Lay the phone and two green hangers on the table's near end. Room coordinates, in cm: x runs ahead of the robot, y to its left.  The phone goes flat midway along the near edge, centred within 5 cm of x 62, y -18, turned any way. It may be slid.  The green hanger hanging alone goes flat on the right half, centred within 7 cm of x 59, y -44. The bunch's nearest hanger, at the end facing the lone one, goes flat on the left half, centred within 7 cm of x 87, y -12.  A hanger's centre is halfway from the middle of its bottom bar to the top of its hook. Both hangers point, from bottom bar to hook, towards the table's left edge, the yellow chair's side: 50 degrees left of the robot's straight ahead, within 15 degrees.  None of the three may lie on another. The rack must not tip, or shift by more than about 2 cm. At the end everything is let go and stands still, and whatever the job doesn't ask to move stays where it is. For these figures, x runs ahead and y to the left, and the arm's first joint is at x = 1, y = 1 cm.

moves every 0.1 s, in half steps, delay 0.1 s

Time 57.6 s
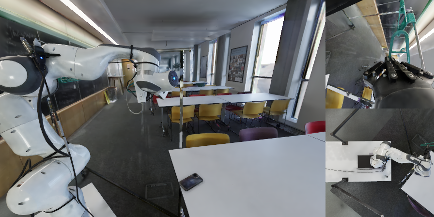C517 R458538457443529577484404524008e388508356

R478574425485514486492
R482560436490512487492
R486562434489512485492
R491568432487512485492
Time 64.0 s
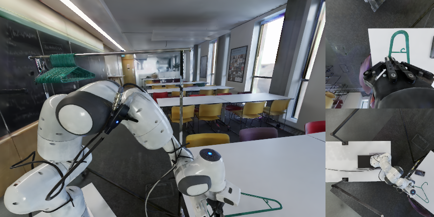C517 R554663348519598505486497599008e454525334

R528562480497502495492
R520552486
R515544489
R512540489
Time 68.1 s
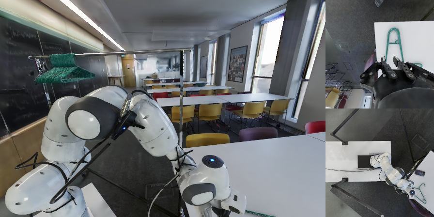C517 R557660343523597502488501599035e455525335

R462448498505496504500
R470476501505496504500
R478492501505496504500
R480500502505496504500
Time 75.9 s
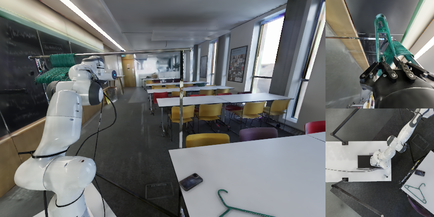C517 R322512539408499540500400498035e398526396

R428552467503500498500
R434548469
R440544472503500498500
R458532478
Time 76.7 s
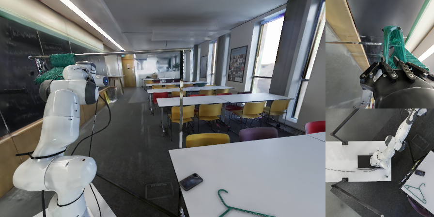C517 R307522534407501538499400499035e394525394

R472506504
R475506509
R477506513
R477504516
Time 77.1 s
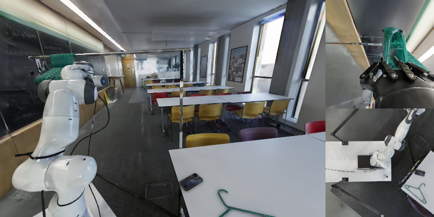C517 R303523533408501538498400499035e392525394

R473502518
R476498518505500501500
R480498518505500501500
R487498517
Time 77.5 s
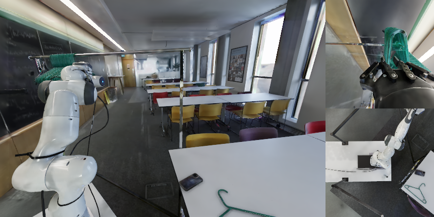C517 R301523533407500538499400499035e392526395

R491500517
R492500514
R491500512504502500465
R493502511504502500465
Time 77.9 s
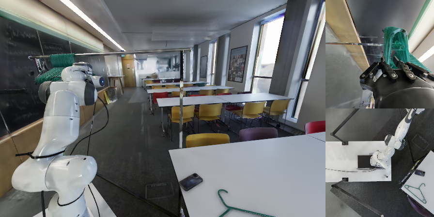C517 R301523534408500538499400498032e391527396

R493502508504502500468
R496502505502500499478
R499500503502500499488
R499504498500500500494
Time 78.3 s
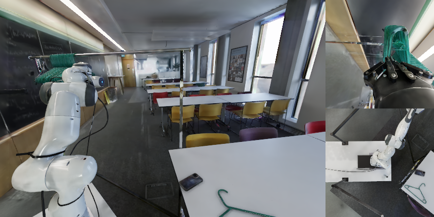C517 R300523536408500539499400496006e391528397

R501502497500500500494
R501502497500500500494
hold
hold
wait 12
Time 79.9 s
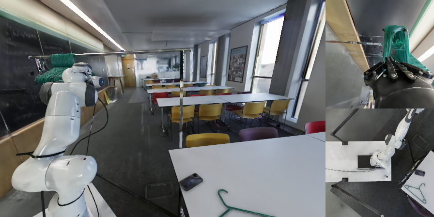C517 R300523536408499539499400496006e391528397

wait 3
R513486495
R528468493
R543448491
R555428487
R553424484
R547430482
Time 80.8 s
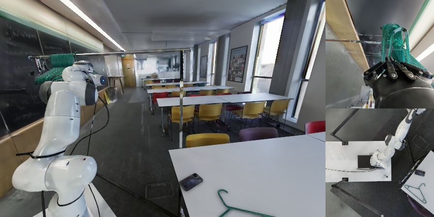C517 R306516536409498540500400495006e393526395

R531452485496496498494
R516472488496494498494
R506484490496494498494
R504490491498494497494
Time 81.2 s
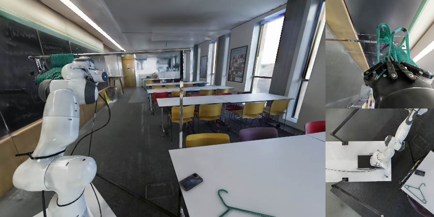C517 R309512534409499540500400496006e394524394

R505488493
R506486494
R505484497
R503484498
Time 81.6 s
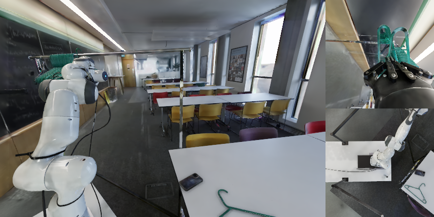C517 R310512534408500539498400497006e394524393

R501488502
R499494503
R498498504
R498500504
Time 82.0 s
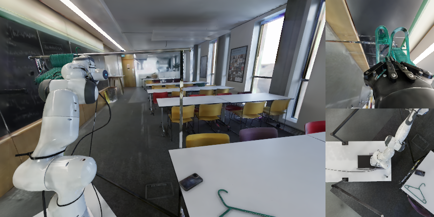C517 R310510533408500538498400497006e394524393

R498502504
R498502504
R498502504
R498502504
R498502504
R498500504
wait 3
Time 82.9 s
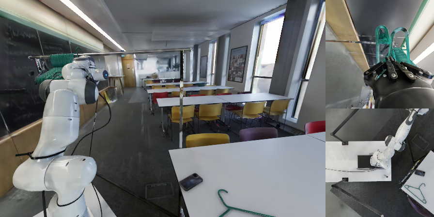C517 R310510534408500538498400497006e394524394

hold
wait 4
R508502474
R515500450
R525502423
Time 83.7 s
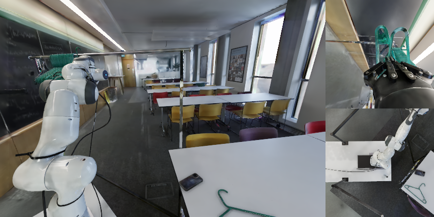C517 R309510533407500538499400497006e394523392

R537502399
R544506383
R557520382497506495494
R569536387493508492494
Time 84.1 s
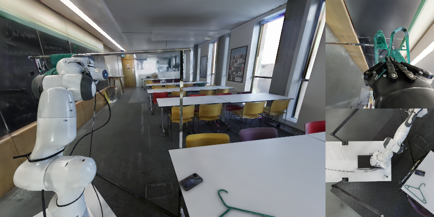C517 R313508523407499537499400497006e396517383

R577548392492510491494
R565546412494508494494
R570552425493510492494
R577558433491510492494
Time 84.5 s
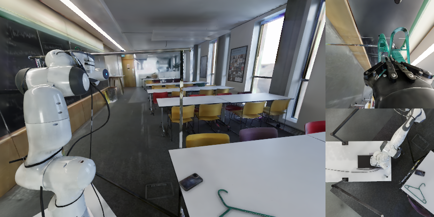C517 R321513513409505540495400501006e398511370

R585562435490512490494
R573552442491510492494
R573552442491510492494
R576554439490510490494
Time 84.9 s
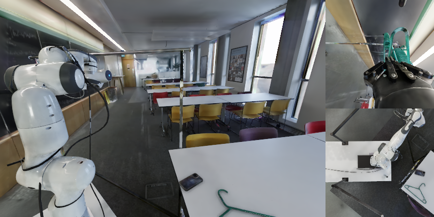C517 R331519509411510544492400505006e398508362

R581562436489510488494
R570552442490508490494
R572552441488510491494
R574554440487510489494
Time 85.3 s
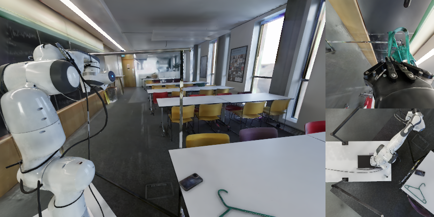C517 R341525504413516547487401510006e399507355

R581560436486512487494
R568550441488510491494
R569550440488510491494
R571554439487510489494
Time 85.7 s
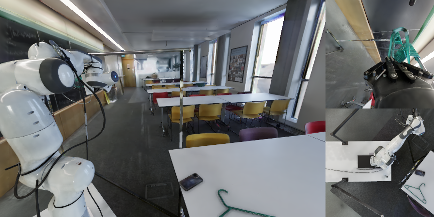C517 R351532500416522550483403515006e398506349

R579560437487510489494
R567550444488508491494
R569550443488510491494
R570552442488510491494
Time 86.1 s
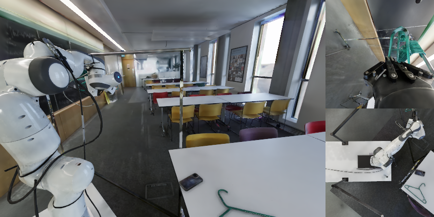C517 R361538496420529552479405521006e398506344

R577558438487510489494
R564548443489508493494
R566548442489510493494
R568550441488510491494
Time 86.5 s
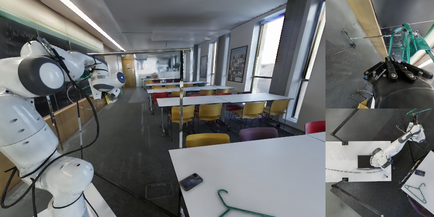C517 R371545491423536553476407527006e398506340

R575556437487512489494
R562546444489510493494
R563548441489510493494
R565550440488510491494
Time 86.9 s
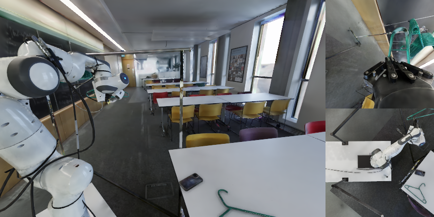C517 R380551487428542555472410533006e397506337

R573556438487510489494
R561546445489508493494
R561546445489510493494
R564548443489510493494
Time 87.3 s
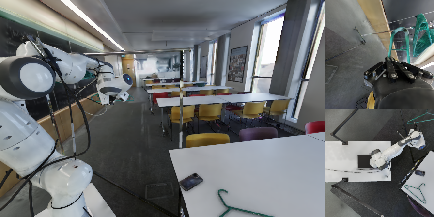C517 R390558483432549555470413539006e397506335

R571554439488512491494
R558544444491510492494
R558544444489510493494
R560548440489510493494
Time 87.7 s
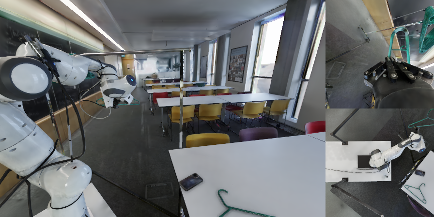C517 R400564478437554555467417545006e397506333

R568552438488510491494
R556544445491508492494
R556544445491508492494
R558546444489510493494
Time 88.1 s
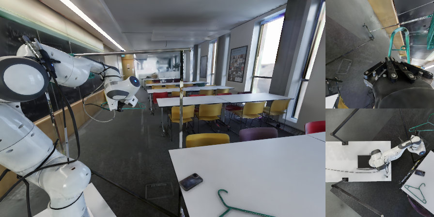C517 R410571474442560555465421550006e396506333

R567552439488510491494
R554542446492510493494
R554544446491510492494
R558546444491510492494
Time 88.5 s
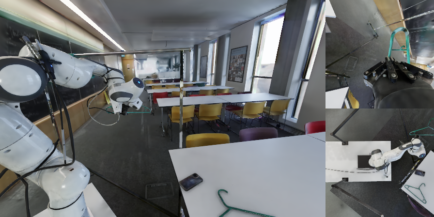C517 R420577469447565554465425556006e396506333

R566552442490510490494
R555544450491510492494
R557546451491510492494
R561550454490510490494
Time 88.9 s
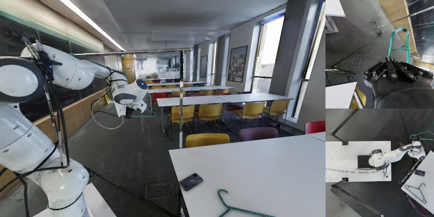C517 R429582464452570552464430561006e396506333

R571556451489512488494
R560550459491512489494
R561552461490512490494
R564554459490512490494
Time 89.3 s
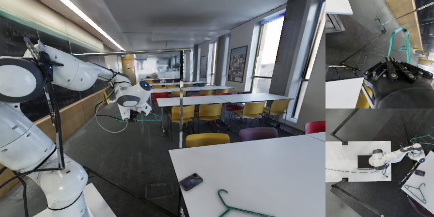C517 R438588459457575550463435566006e397506334

R574560456489512488494
R561550461492510491494
R562552460491510489494
R564554459491510489494
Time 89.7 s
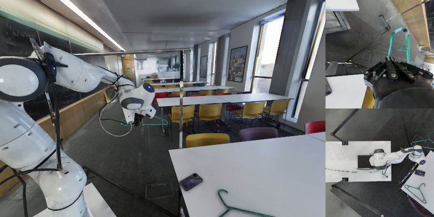C517 R448595454463579548464440571006e398506336

R573558454490510487494
R558550460491508489494
R561552461491508489494
R565552461490508487494
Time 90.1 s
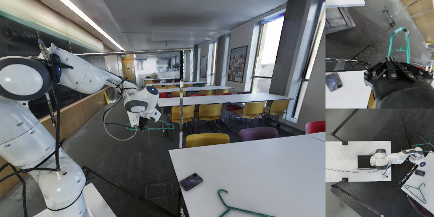C517 R458601450469583545464445576006e400506339

R573558458490510487494
R560548464491508489494
R563550464491508489494
R567550464491508489494
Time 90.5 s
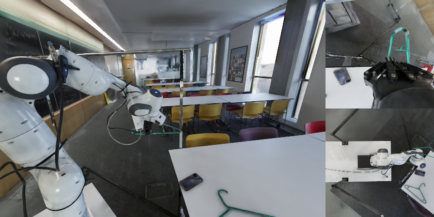C517 R468608446475587542465451580006e403506342

R576554464489508488494
R564544471491508489494
R566546474491508489494
R571548476490508490494
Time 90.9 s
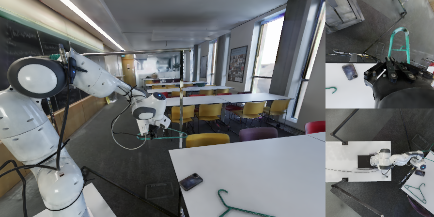C517 R477615442481590539466457584006e407506346

R578552472489510488494
R565544477491508492494
R568546478491510492494
R571548480490510490494
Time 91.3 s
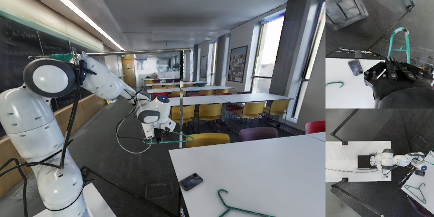C517 R487621439487593535467463587006e412507351

R580552480489512488494
R566544483490510490494
R569546484490510490494
R573548486490510490494
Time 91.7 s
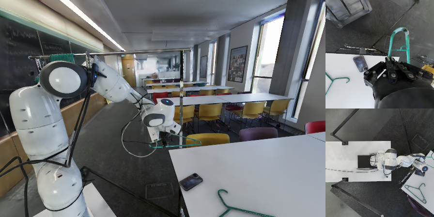C517 R498628437493595530470470590006e418509357

R582552486489510488494
R568544486491508492494
R570546490491510492494
R574546492490510490494
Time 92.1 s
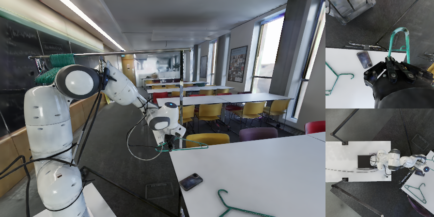C517 R508634436499597525472476593006e425511363

R583550492489512488494
R568542494492510491494
R570546497492510491494
R574548501491510489494
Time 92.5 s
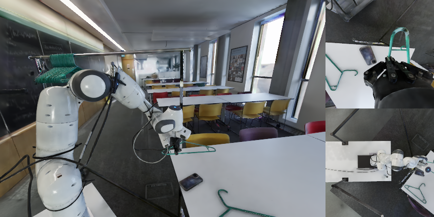C517 R519641435505598519476482595006e431516368

R581550505489510488494
R565542505491508492494
R568544510492508491494
R572546514491508489494
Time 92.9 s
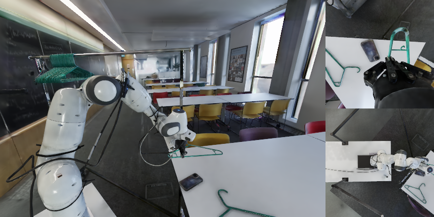C517 R529647436510599514479489597006e437521375

R580550515489510488494
R567542513491508489494
R564552519492508491494
R563558522492508491494
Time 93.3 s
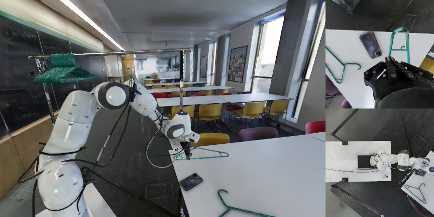C517 R539653438515598508482494598006e443529382

R565566525492508491494
R556578530492508491494
R545582534495506491494
R535580533496504493494
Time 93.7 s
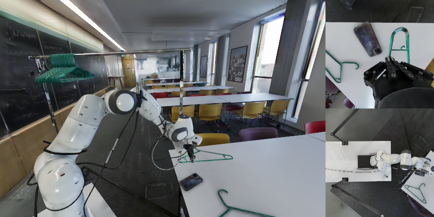C517 R546663442519598504486499599006e447538389

R524556521
R518544515
R513534511
R510530510
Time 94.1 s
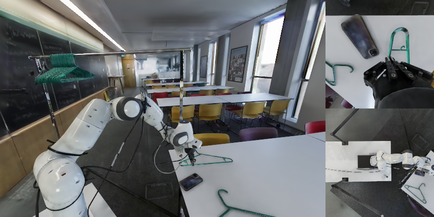C517 R548672446520598502486501599006e450546394

R507530508
R504528507
R502524503
R503522501
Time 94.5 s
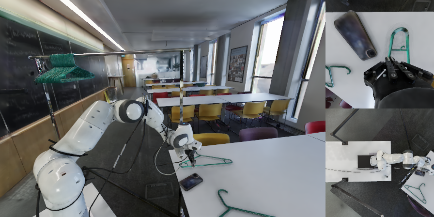C517 R548676448521598502486501599006e451549395

R502520499
R502520496
R501518497
R501512497
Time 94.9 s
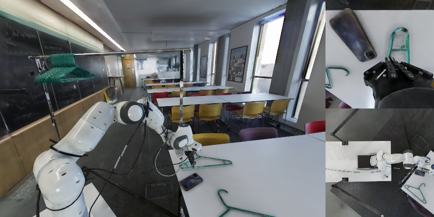C517 R549679448521598501485502599006e452551396

R501508497
R498504497
R498504497
R498504497
R498504497
R498502497
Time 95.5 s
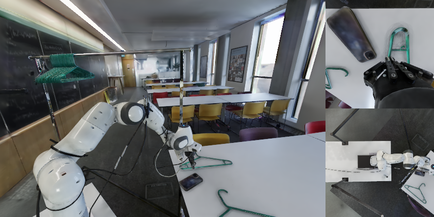C517 R549679448521598502486501599006e452552396

R497502495
R497502495
R496500493
R496500493
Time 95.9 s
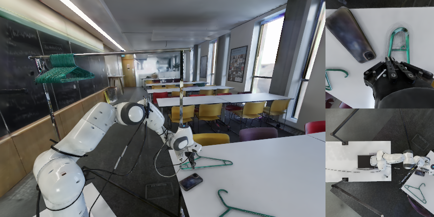C517 R549680448521598503487500599006e452552396

R497498495
R496498498
R497496499
R496496500
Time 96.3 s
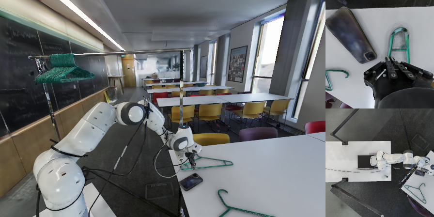C517 R549680447521598502488500599006e452552396

R497496502501498502529
R497496502501500502529
R497496502501500502528
R496496500500500500518
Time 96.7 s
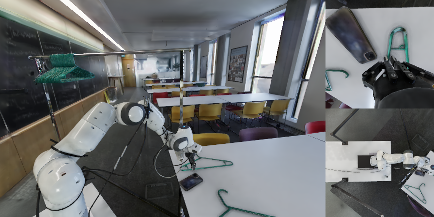C517 R549680448521598503487500599026e452552396

R497496499500500500509
hold
hold
hold
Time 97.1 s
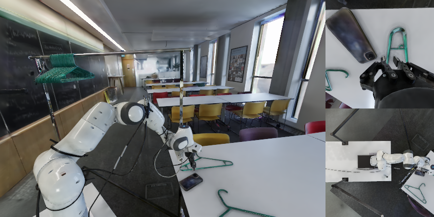C517 R549680448521598503487500599035e452552396

hold
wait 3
R496478500
R493456499
R486420499498500501540
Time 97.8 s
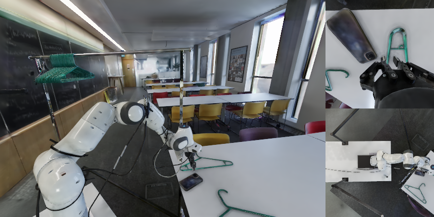C517 R549678448521598504487499599035e451549395

R477394497498500501540
R470380492497500502540
R467376487495500503540
R467398482494500501531
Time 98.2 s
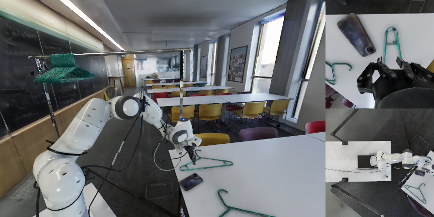C517 R547662450522597506487497599066e447541392

R473420481492500502522
R479456480492500502512
R487480482491500500500
R496496484493500499500
